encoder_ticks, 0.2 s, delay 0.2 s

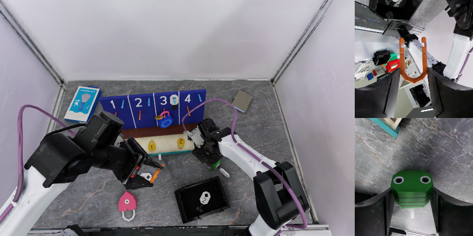R joints 23 106 68 -46 0 -22, 294 -185 24, 9 7 -99, 71 -71 1, 58. L joints -37 84 101 -81 29 -89, 176 33 329, 2 -62 -78, 71 -54 45, 46. Camera 56 -23 877, 47 -2 -88, -2 -100 1
2310,3257,2824,1524,2043,1801,58,1629,3003,3196,1129,2378,1033,46

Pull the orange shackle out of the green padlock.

2308,3259,2827,1507,2040,1799,16,1629,3003,3196,1129,2378,1033,0
